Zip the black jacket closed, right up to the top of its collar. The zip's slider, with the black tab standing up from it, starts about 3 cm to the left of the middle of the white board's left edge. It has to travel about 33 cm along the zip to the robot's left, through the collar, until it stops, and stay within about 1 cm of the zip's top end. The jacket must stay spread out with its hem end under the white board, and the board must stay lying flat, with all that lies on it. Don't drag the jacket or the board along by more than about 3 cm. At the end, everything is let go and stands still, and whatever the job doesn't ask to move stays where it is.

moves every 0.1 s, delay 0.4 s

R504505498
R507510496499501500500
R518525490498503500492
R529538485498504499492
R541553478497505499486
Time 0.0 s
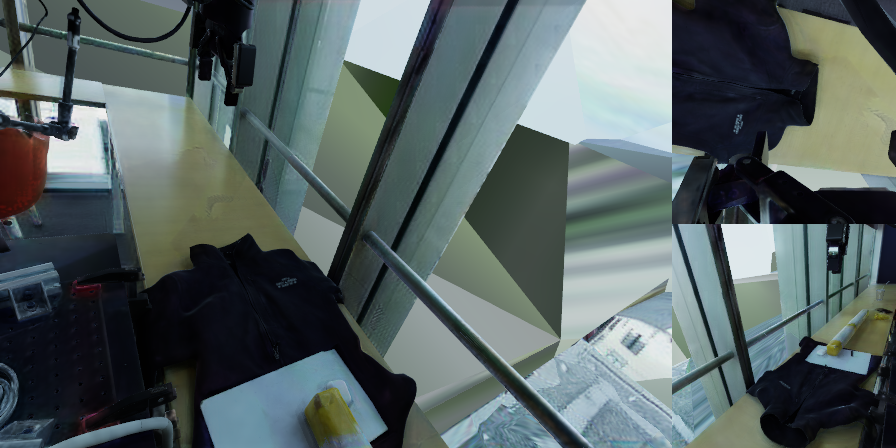C529 R456540403495599516429485568088e383449303

R548563474496506498492
R550569473495506498485
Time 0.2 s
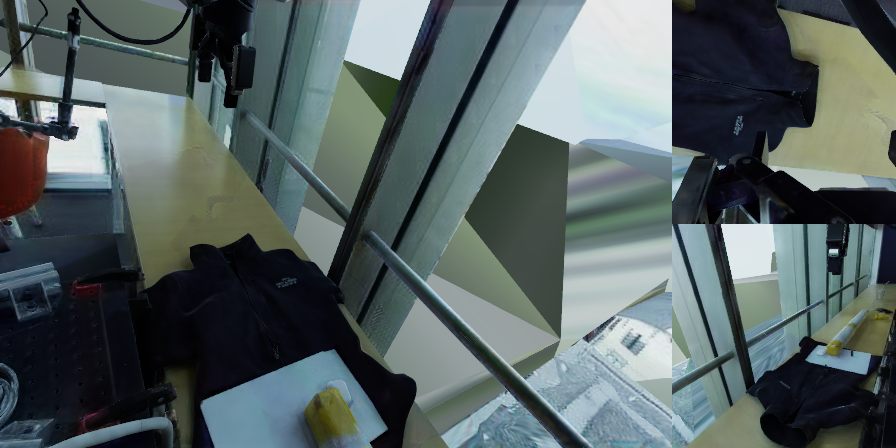C529 R456542402495599515429485569087e383449303

R550571474495505498492
R549571475495505499486
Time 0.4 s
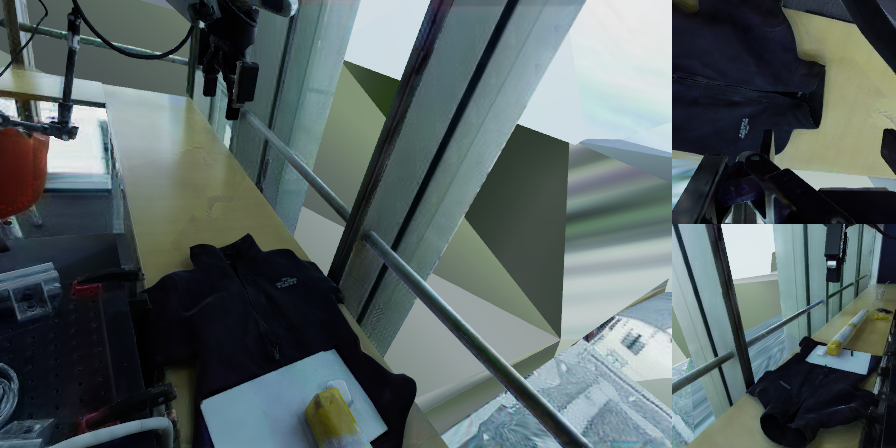C529 R460547401495599515431486571079e385449305

R548571476495505499493
R548571477495505499485
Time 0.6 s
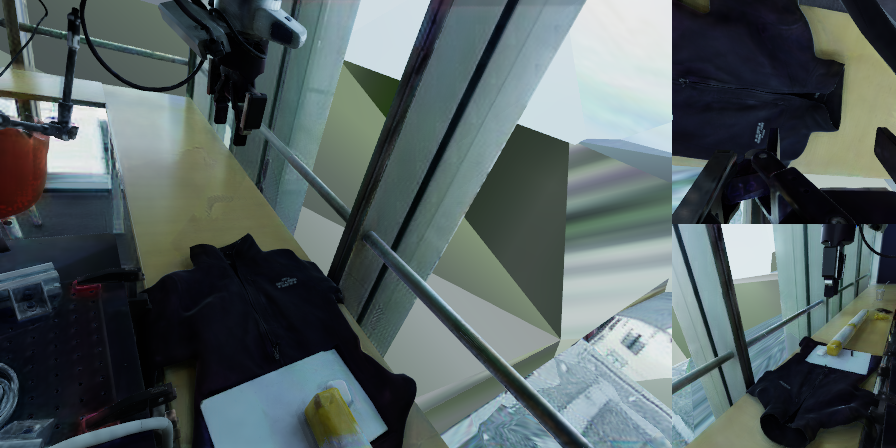C529 R467556397496599513434488574071e390450308

R548571478495505498492
R549572481495506498486
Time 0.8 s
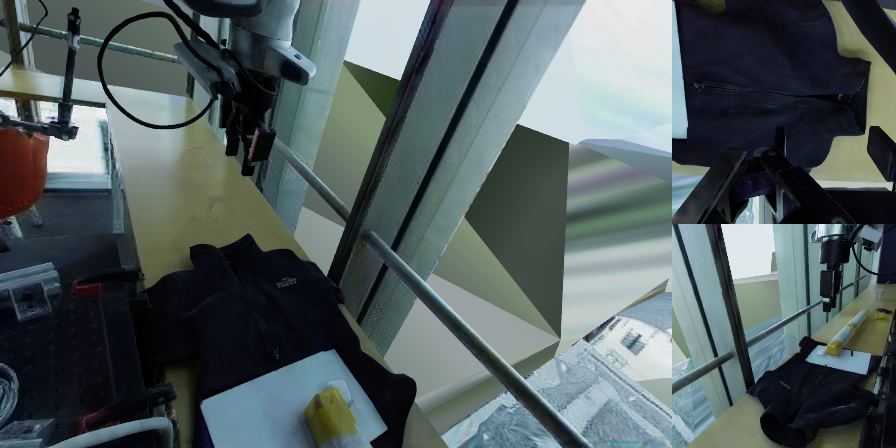C529 R474567393497599511436490576063e396451312

R549573482495506498493
R546572484495506499487
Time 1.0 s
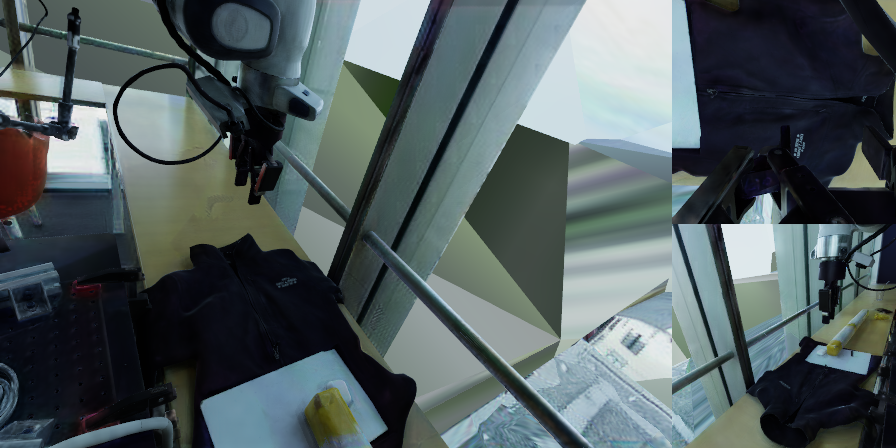C529 R480578388497600508439492579055e403454316

R544571486495507499494
R540564490497505499494
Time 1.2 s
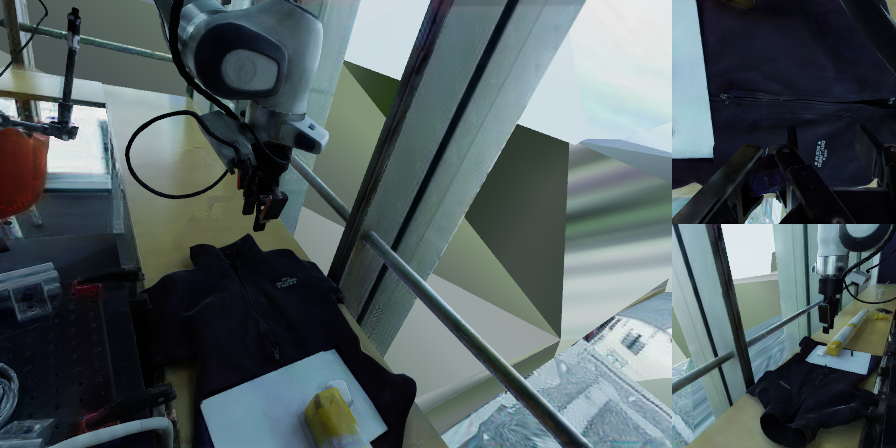C529 R485589384498600506441494581047e409457320

R536558492498503498500
R531547494
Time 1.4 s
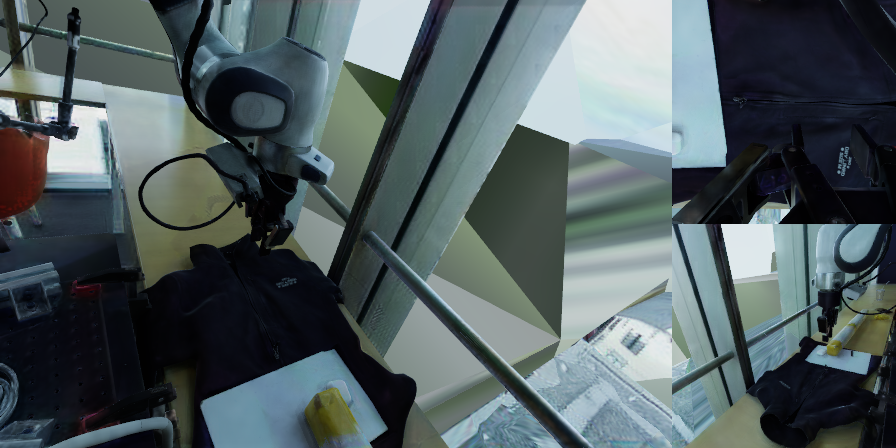C529 R491600381499600504443496582040e417461324

R526539495
R521526497
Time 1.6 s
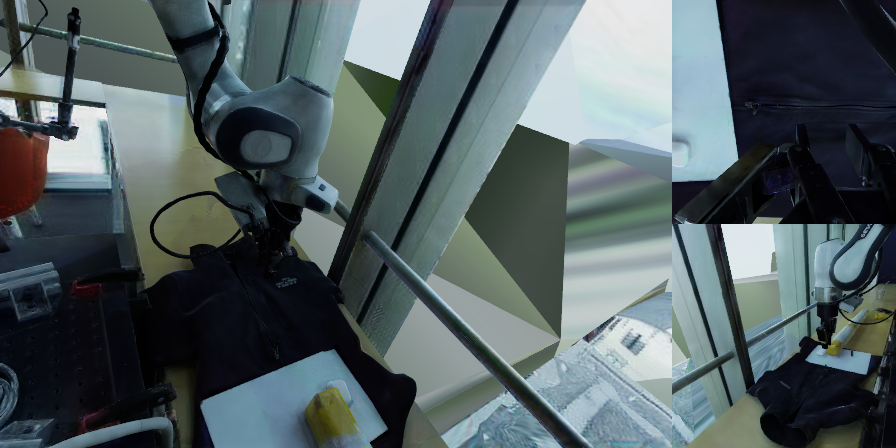C529 R496610378499600502445498584033e423467328

R518517499
R515508500
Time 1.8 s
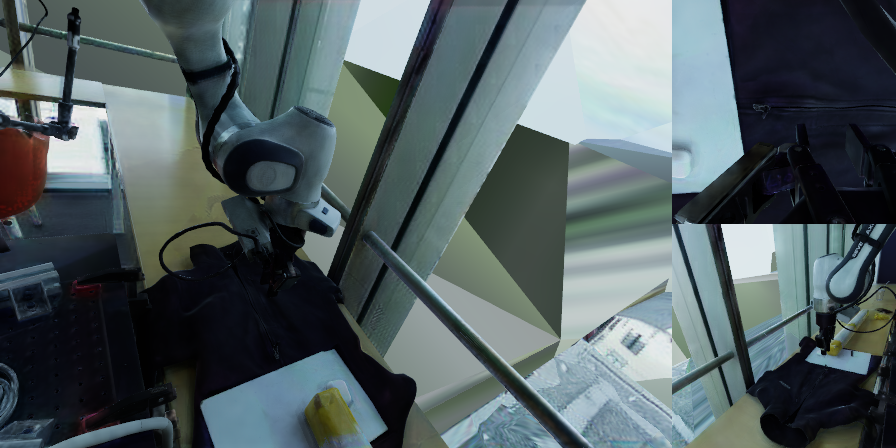C529 R499617377499600501447498585033e428471330

R512503500
R510501499
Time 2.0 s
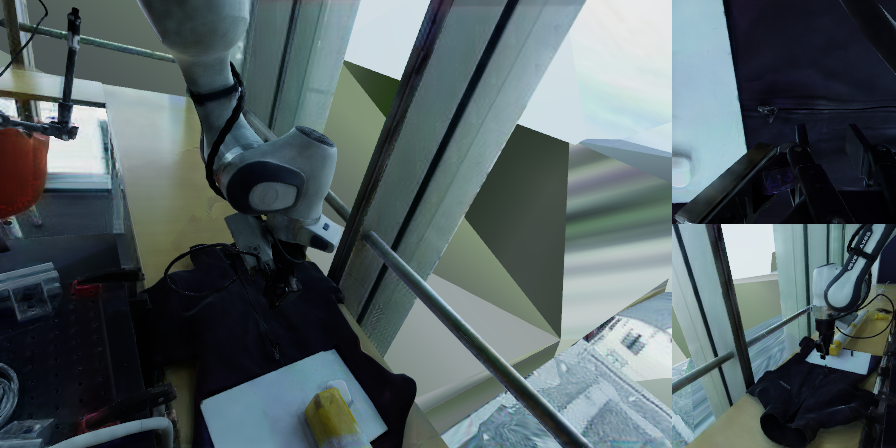C529 R501624376499600501448499585033e432476332

R509500498
R508500498
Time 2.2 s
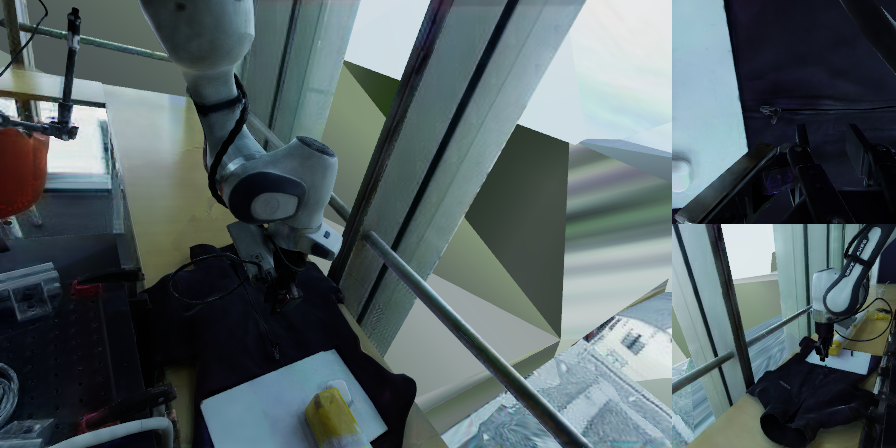C529 R503628376499600500448499585033e434479333

R508500498
R507500498
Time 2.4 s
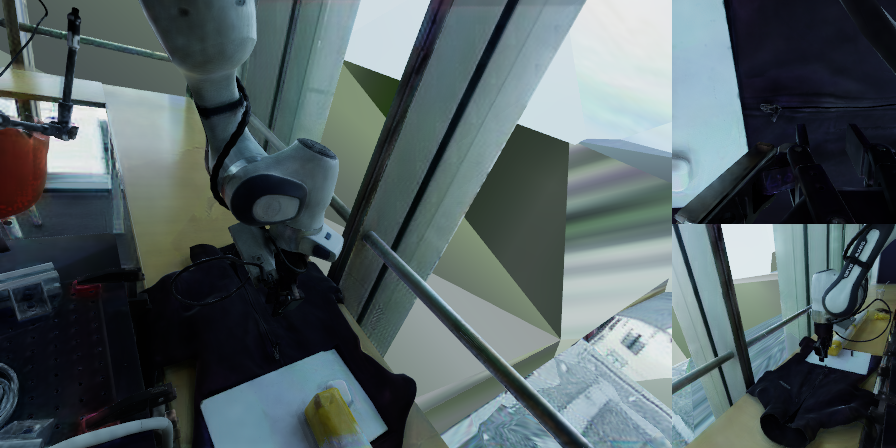C529 R504629376499600501448499585033e435479333

R505501499
R502501500
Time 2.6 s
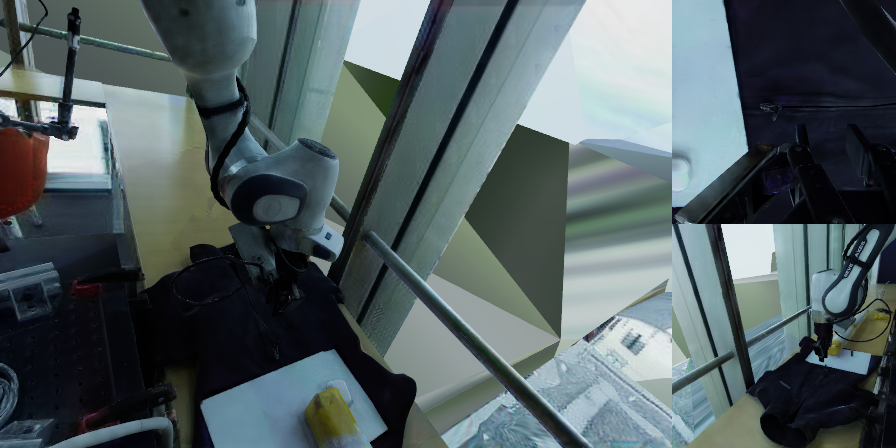C529 R504629376500600501448499585033e435479333

hold
hold
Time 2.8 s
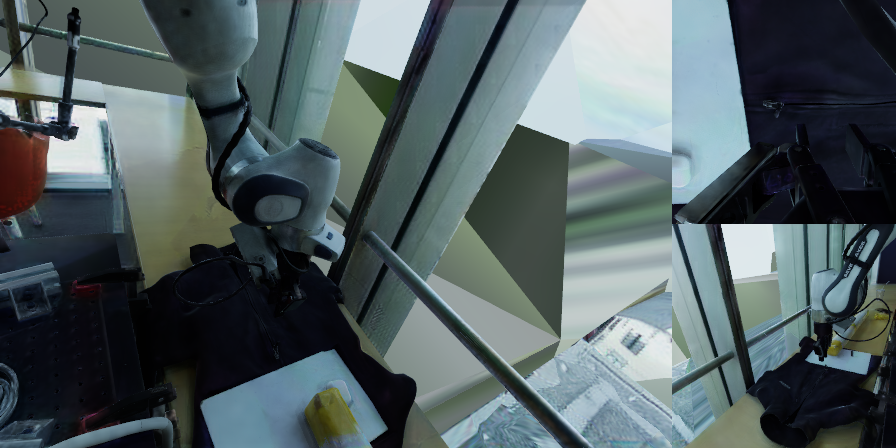C529 R505628376500600500448500585033e435480333

hold
hold
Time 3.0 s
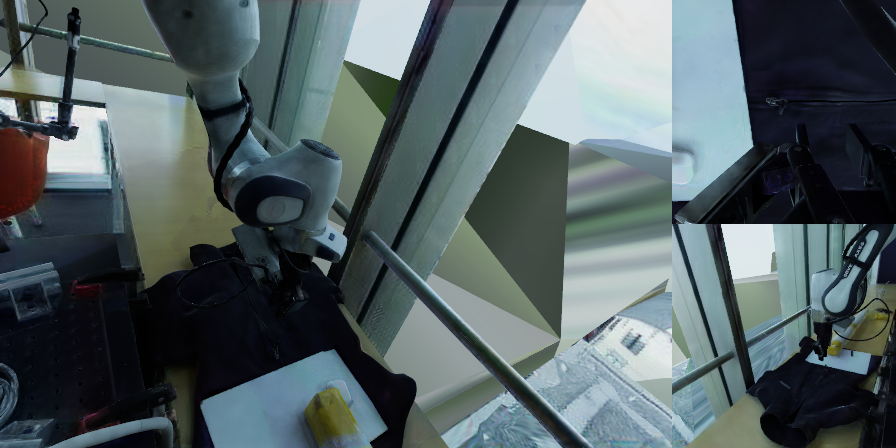C529 R506628375500600500447500585033e435480333

hold
R502504497
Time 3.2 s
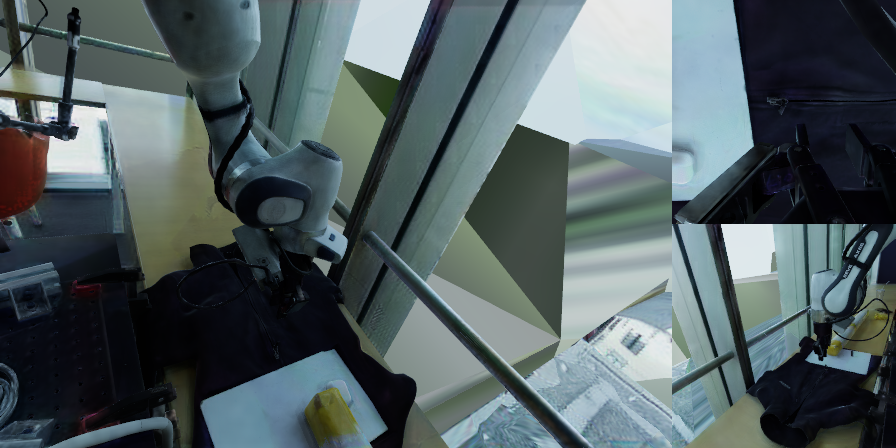C529 R506629375500600500447500585033e436480333

R504509493
R508519486
R512528481
R513534481
R512537484
R509534491
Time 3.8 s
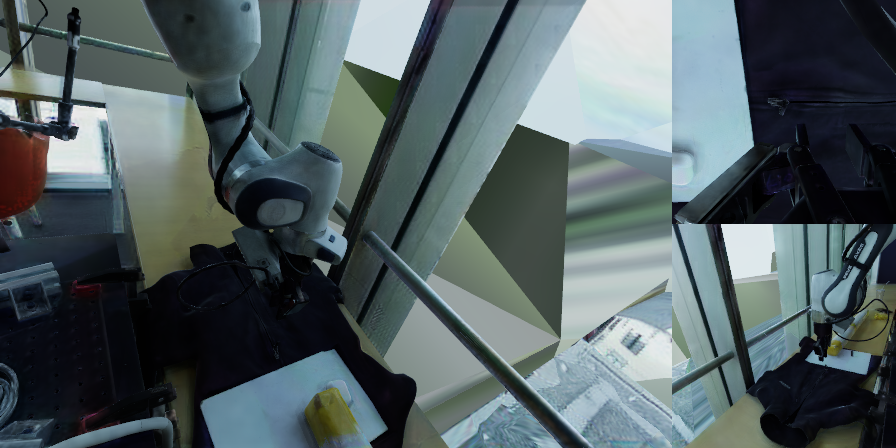C529 R506630375500600500447500585033e436481333

R506529497
R505521501
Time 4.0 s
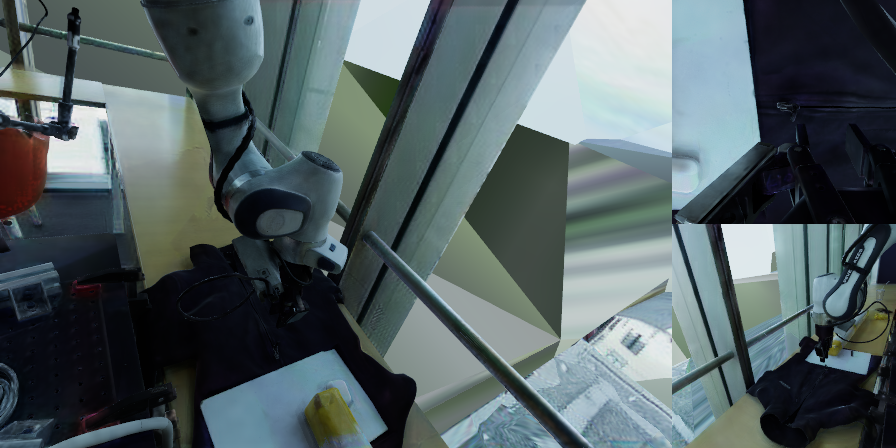C529 R507633372500600500447500585033e438483333

R504514502
R503507502
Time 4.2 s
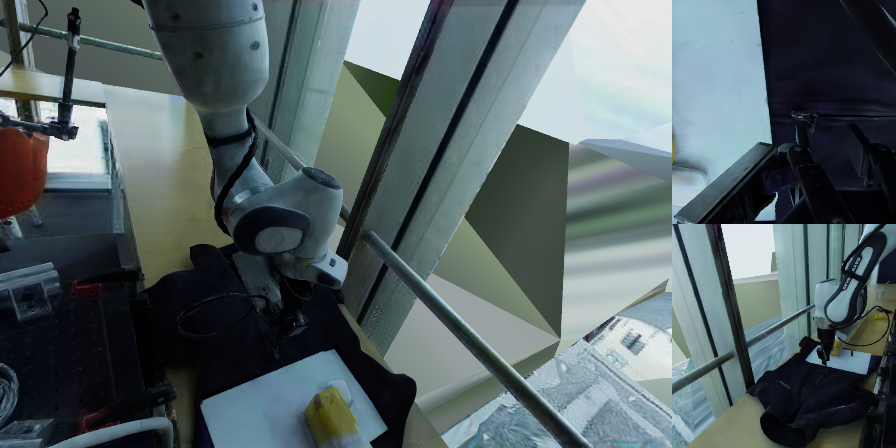C529 R509639369500600500447500585033e441486333

R502502502
R502500501
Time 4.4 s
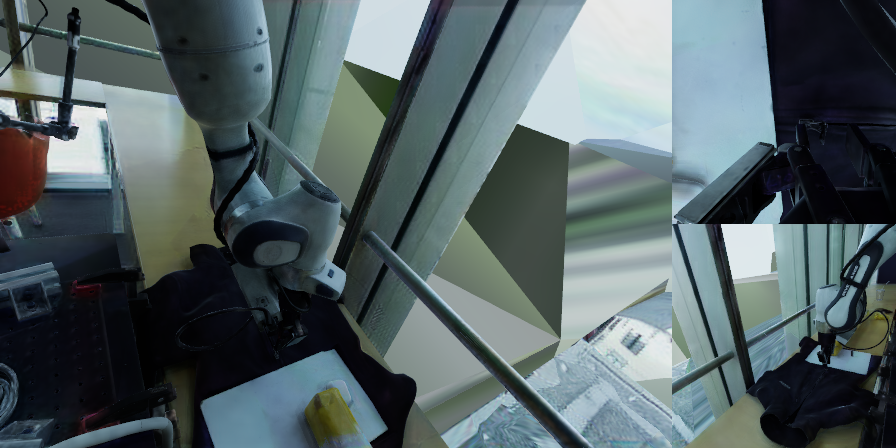C529 R509642368500600500447500585033e443489333

hold
hold
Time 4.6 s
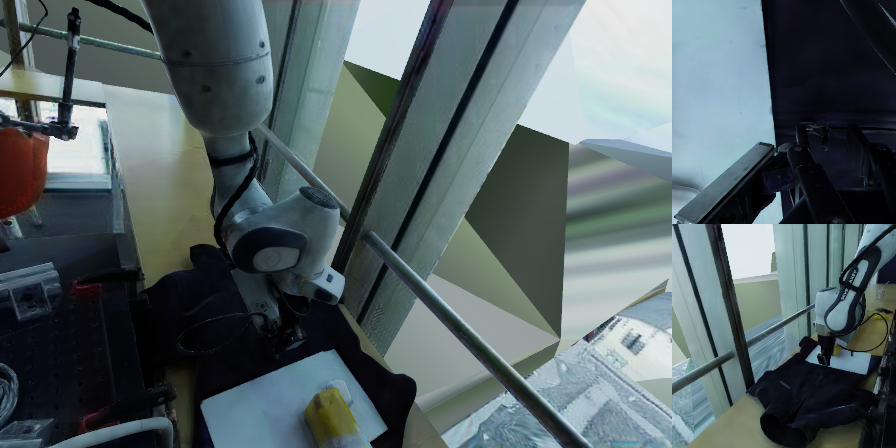C529 R510645368500600500447500585033e444491334

hold
hold
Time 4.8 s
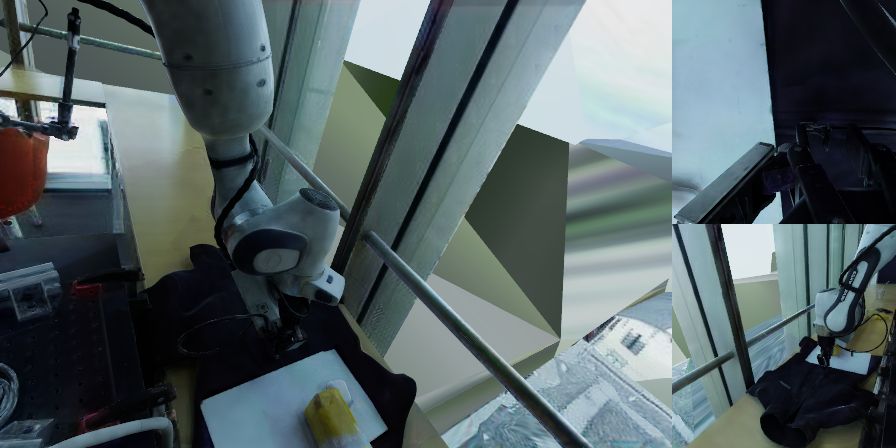C529 R510646368500600500447501585033e444492334

R500501500501501501466
R500502501501501501466
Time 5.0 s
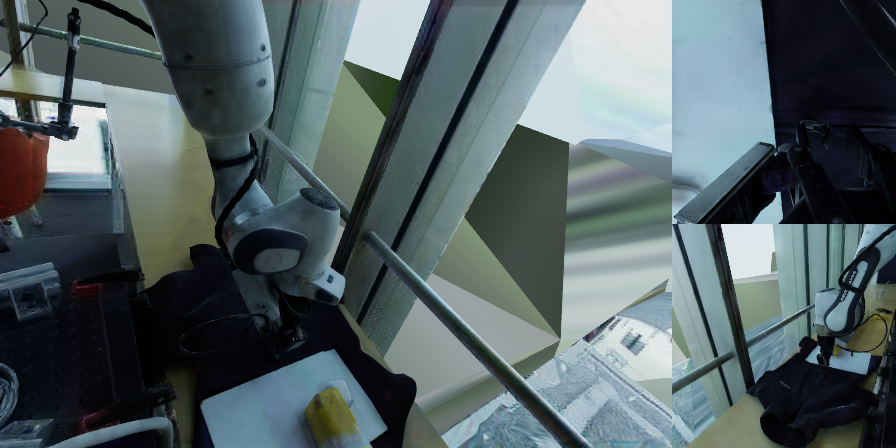C529 R510646368500600500447501585033e444492334

R499502502501501501469
R499502502500501501479
R499501502500501500489
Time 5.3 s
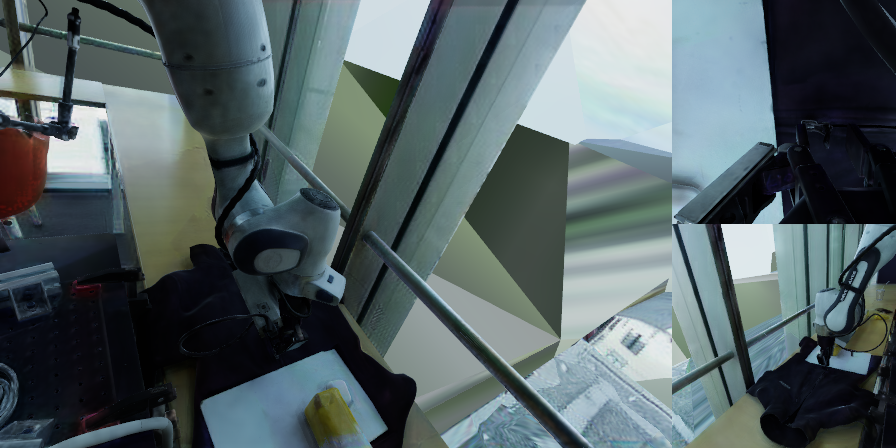C529 R510646368500600500447500585032e444492334

R501501498500501500495
R499501501500501500495
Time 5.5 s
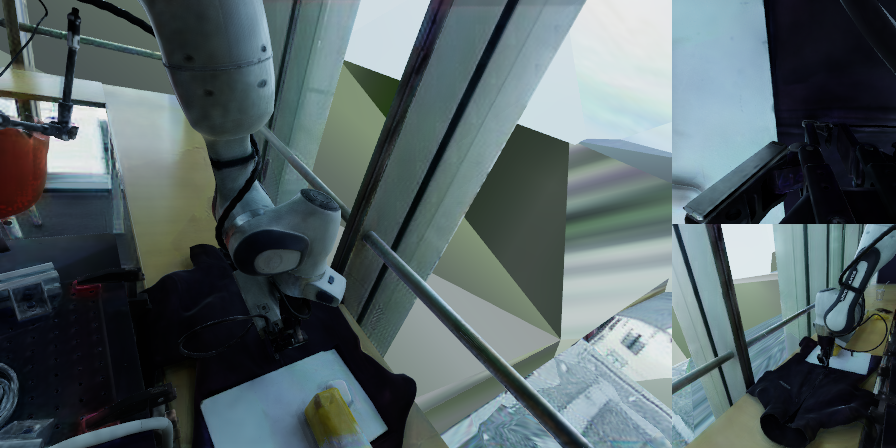C529 R511646368500600500447500585015e444492334

R498501503500501500495
R493501511
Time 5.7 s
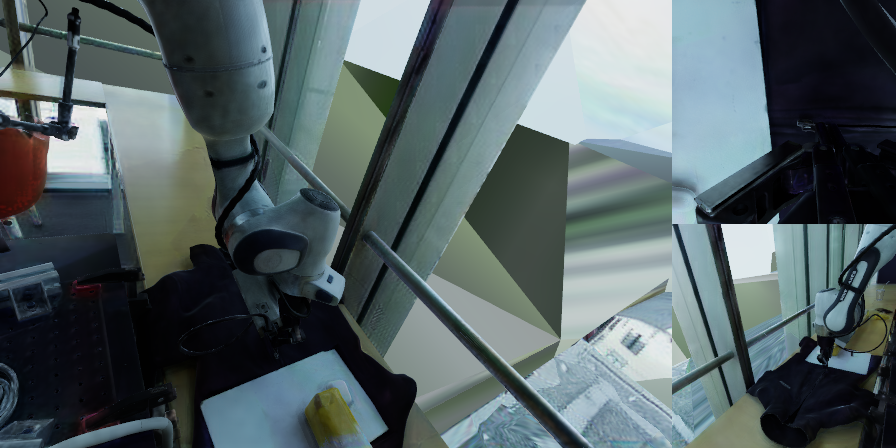C529 R510646369500600501447499585005e445492333

R488501519
R481501531
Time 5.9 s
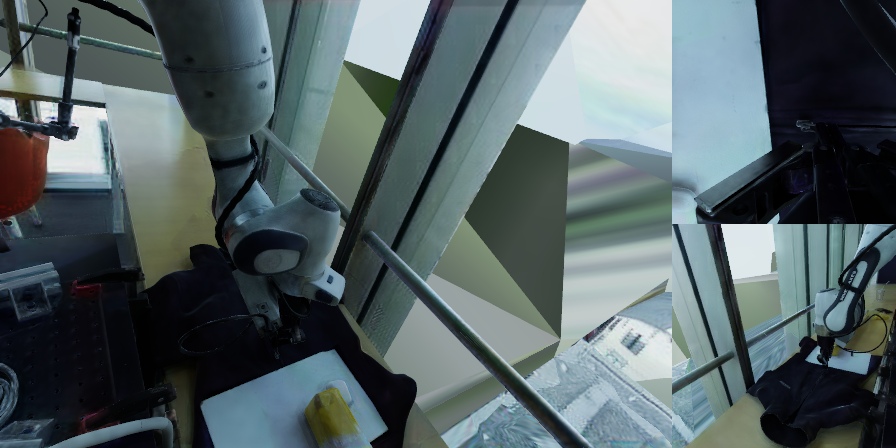C529 R510646369500600501447499585005e445492334

R474500541
R469500550
R466499555
R466499556
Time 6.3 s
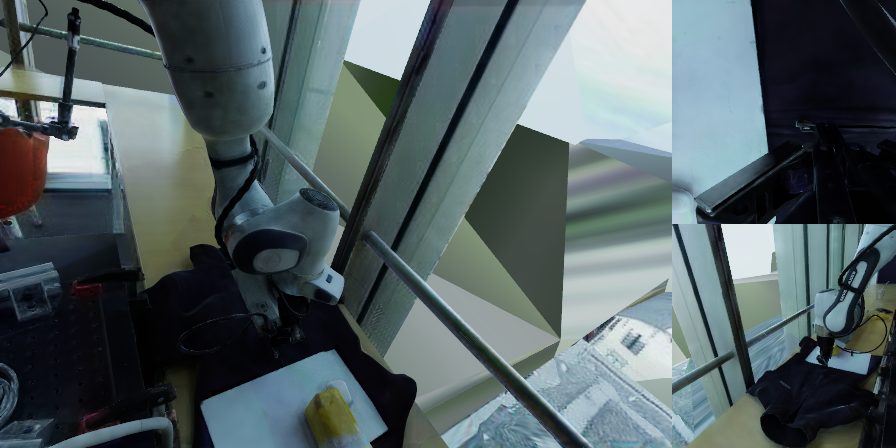C529 R509646370500600501447499585005e444492334

R466499555
R467499554
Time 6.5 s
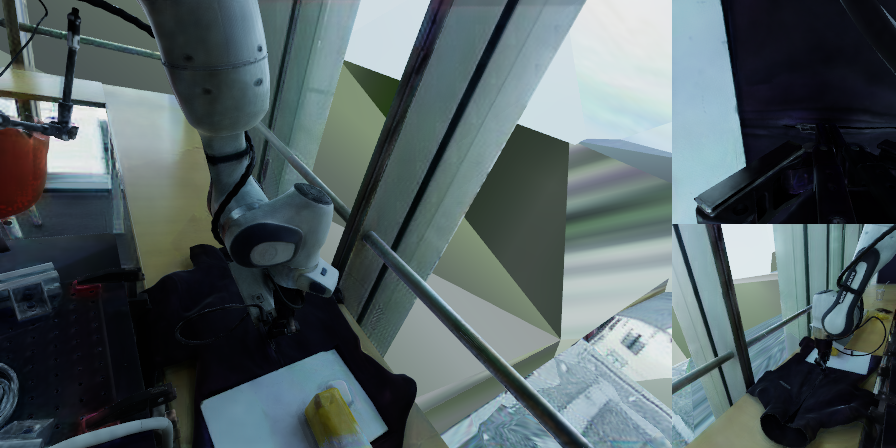C529 R506647376499600501447499584005e443493337

R468499553
R468499552
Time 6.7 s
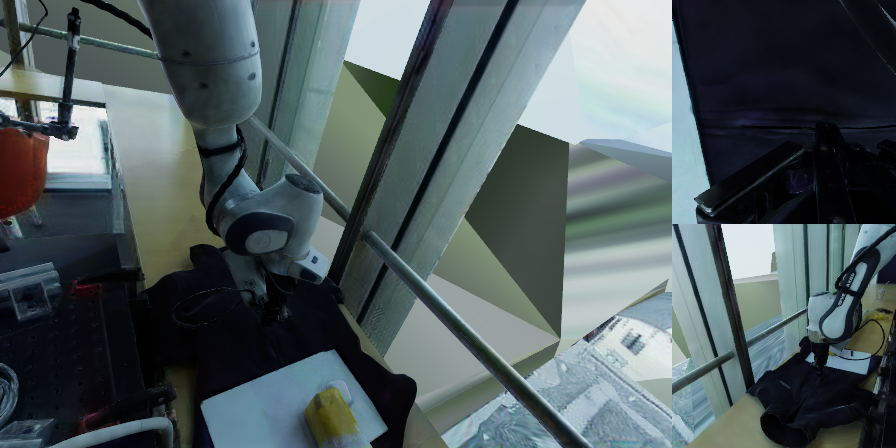C529 R501647384499600501446499584005e440493341

R469499552498502500495
R469499552498502500495
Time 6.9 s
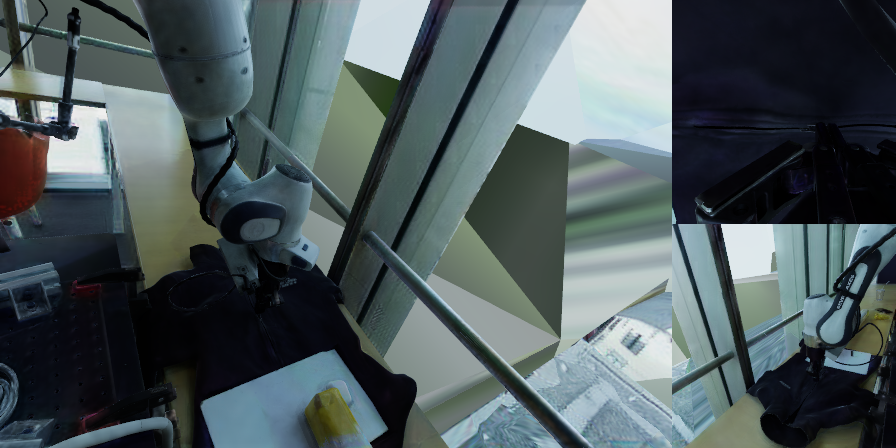C529 R496647392500600502446498584005e437493344

R469499551498502500495
R469500551497502500495
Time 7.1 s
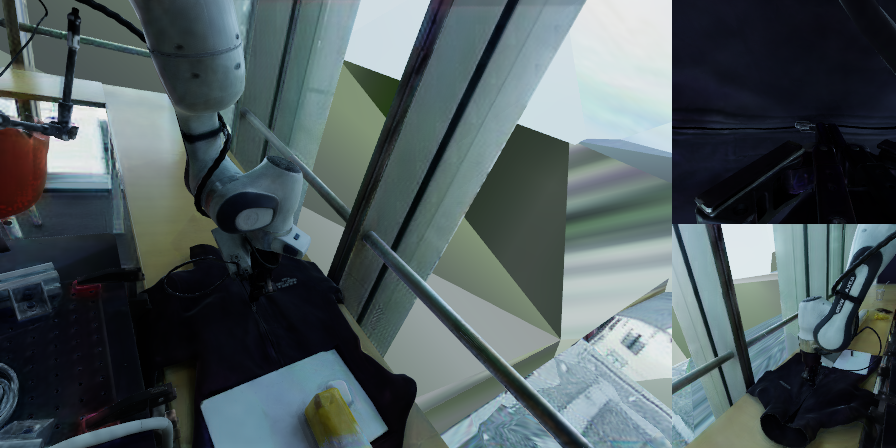C529 R491647400500600502446498584005e435494348

R470500550497502500495
R472500548497502499495
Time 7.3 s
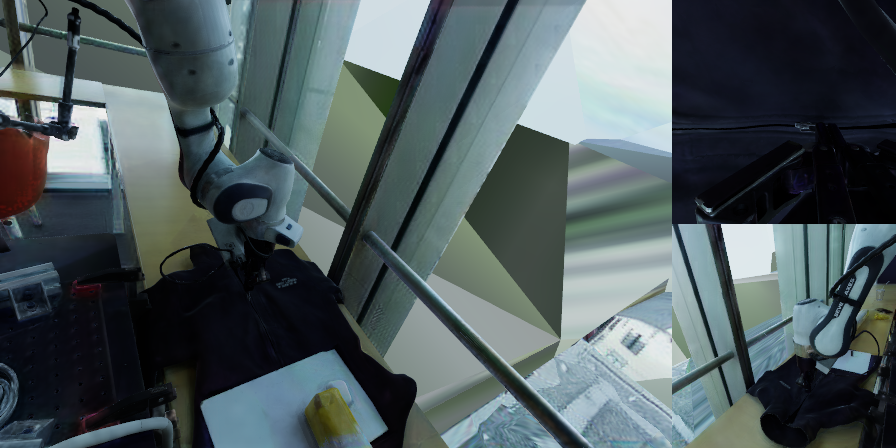C529 R486647408500600502446498584005e432495351

R473500545498502499495
R477500539498503499495
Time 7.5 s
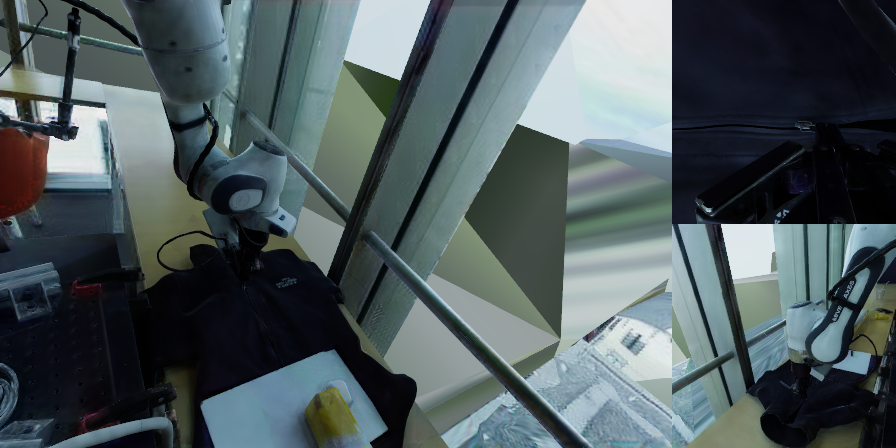C529 R482647413499600503446498584005e430496354

R480500534498503500495
R484500527498503500495
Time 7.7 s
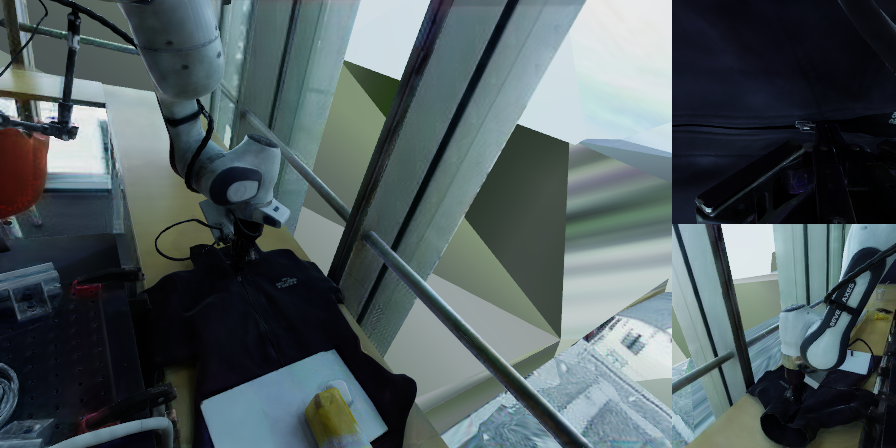C529 R476647423499600502446498584005e427497358

R487500522498503500495
R491500516498503499495
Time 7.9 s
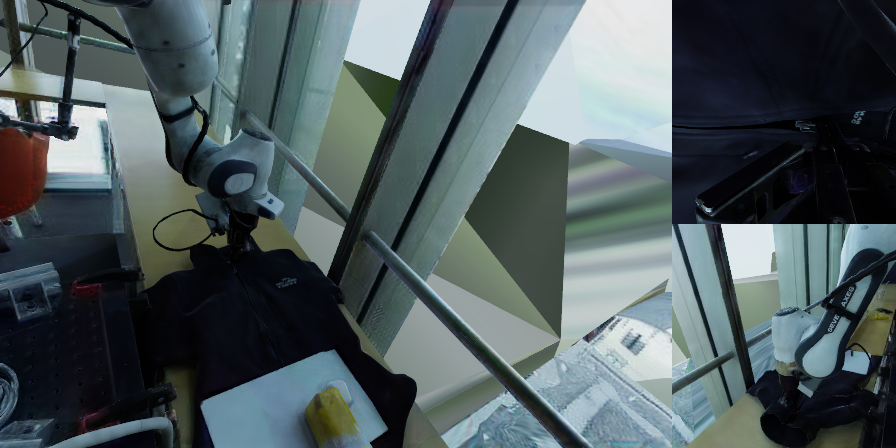C529 R472647429500600502446498584005e424499361

R493499512498503499495
R496499508498503499495
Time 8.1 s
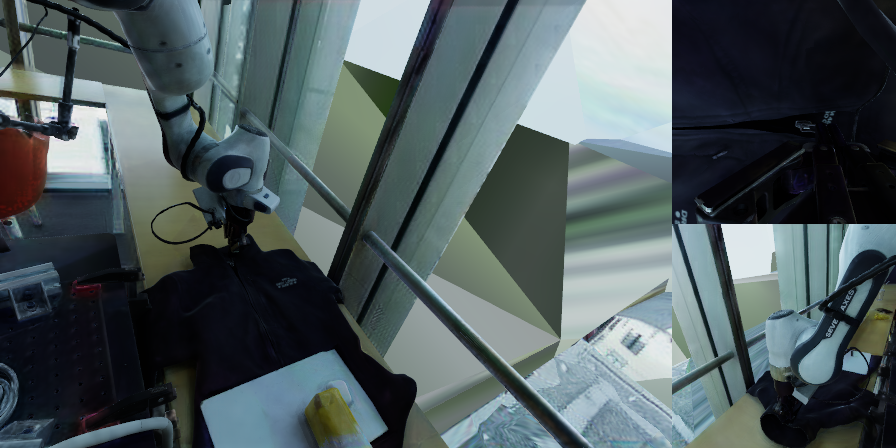C529 R469647434499600502446498584005e422501362

R498498505498503499495
R499498503498503499495
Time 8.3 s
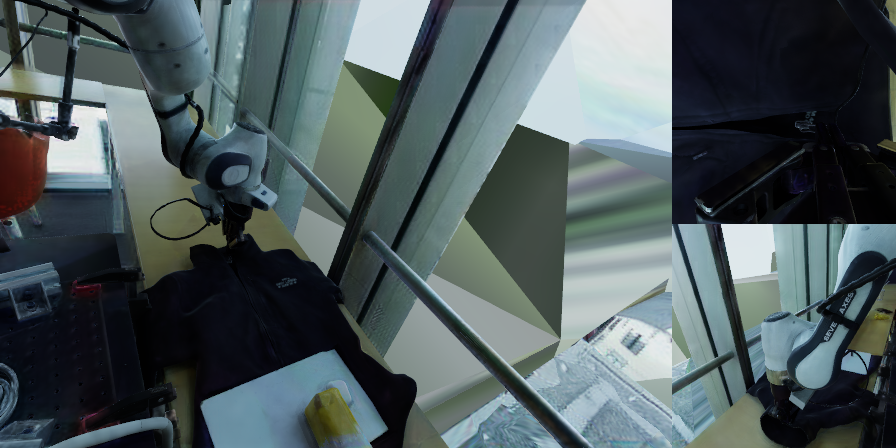C529 R467647437499600502446498584005e421502364

R499498502498503499495
R499498502498503499495
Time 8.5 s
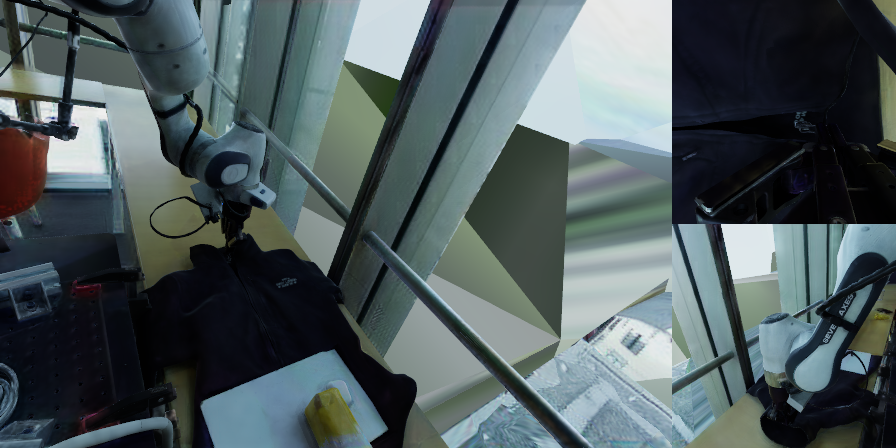C529 R466647439499600502446498584005e421502364

R499498502498503499495
R499498502498502499495
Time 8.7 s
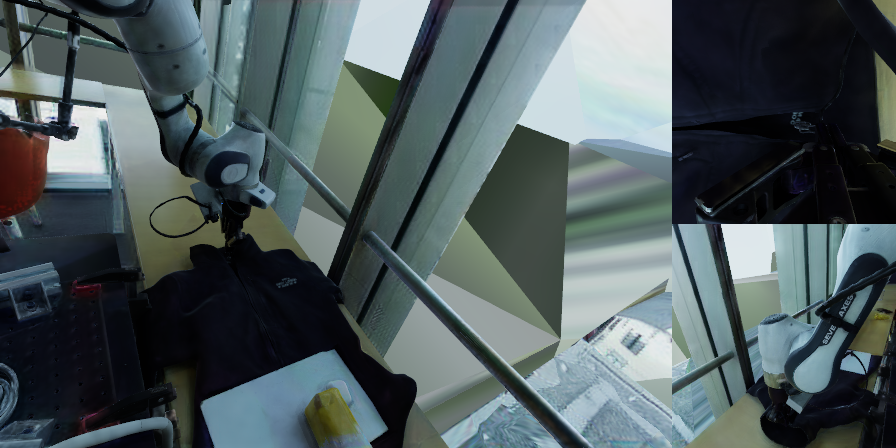C529 R466647439499600502446498584005e421503364

R499498502
hold
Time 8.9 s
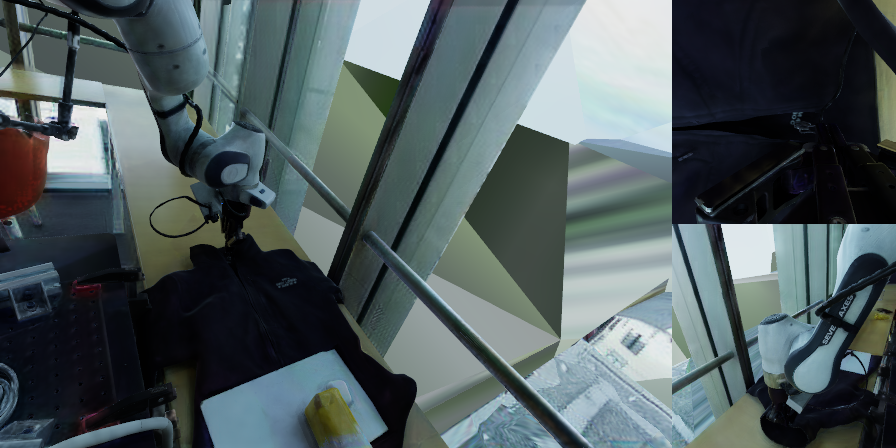C529 R466647439499600502446498584005e420503365

hold
hold
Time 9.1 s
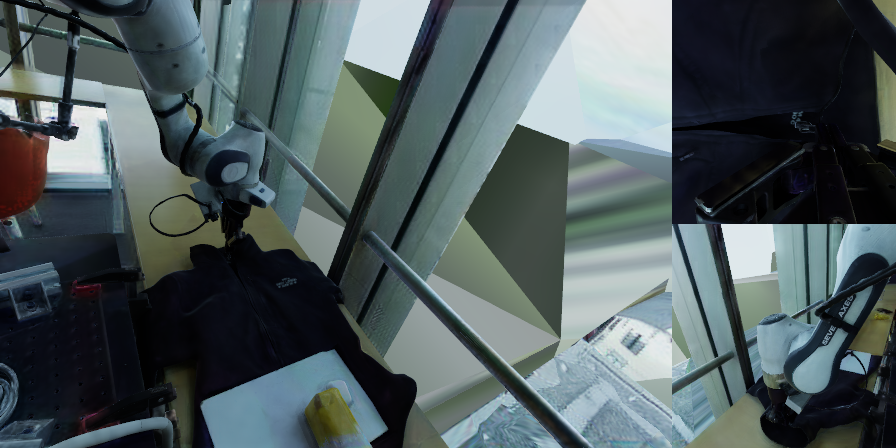C529 R466647439500600501446499584005e420503365

hold
R501500500500500501521
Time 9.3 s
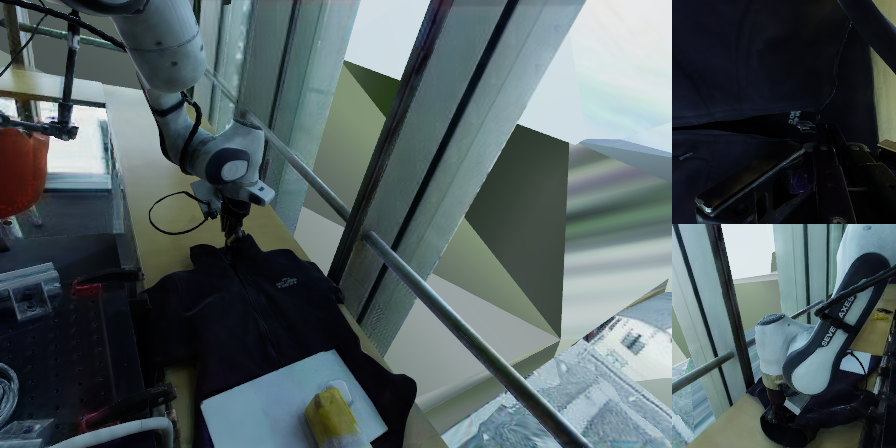C529 R466647439500600500447500585005e419503365

R501500500500500501521
R501500500500500501520
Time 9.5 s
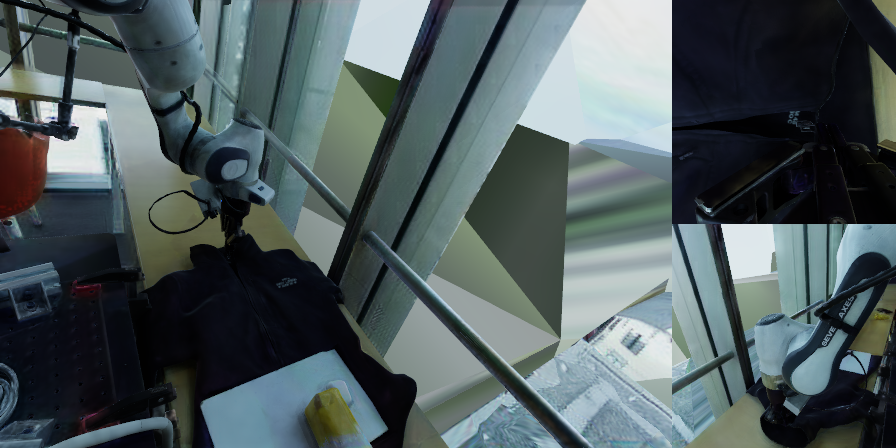C529 R466647440500600500447500585005e419503366

R499501498500500501511
R498497497
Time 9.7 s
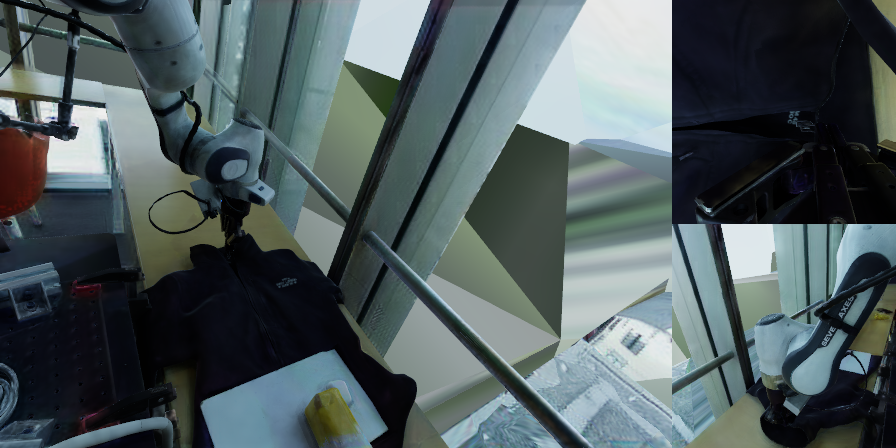C529 R466647440500600500447500585005e419503366

R498492497
R498477498500499501521
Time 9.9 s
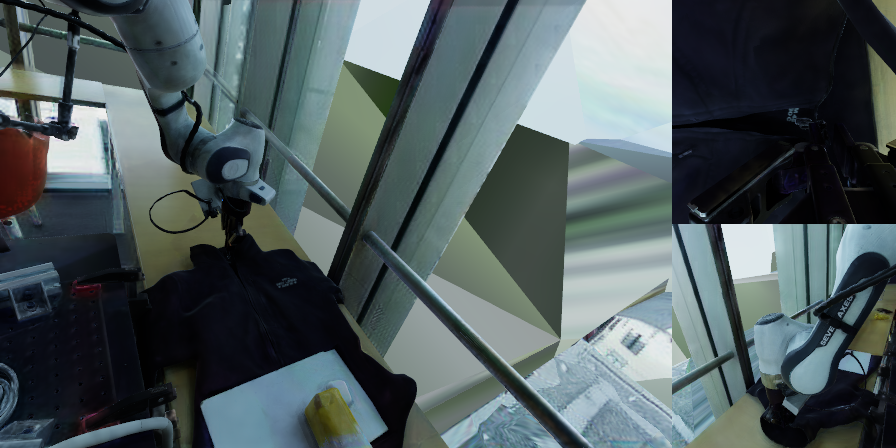C529 R466646440501600500448500585020e419503366

R497462498500499501521
R497447497500499501540
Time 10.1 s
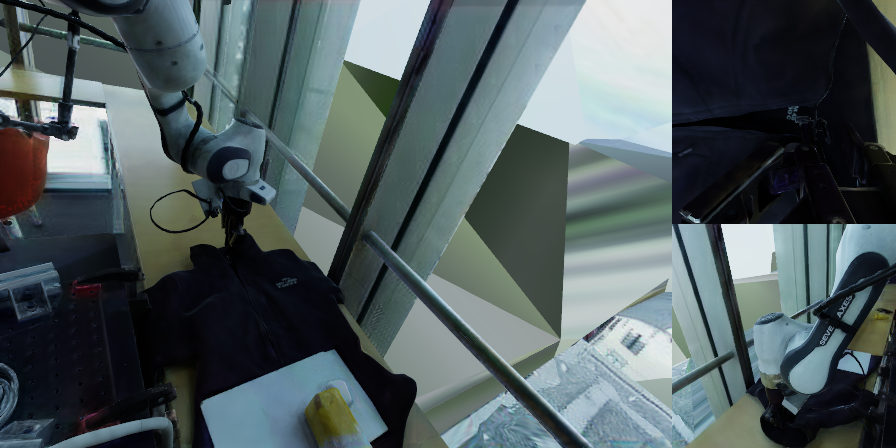C529 R467646440500600500448500585026e419503366

R496437495499499501536
R494440491499499501540
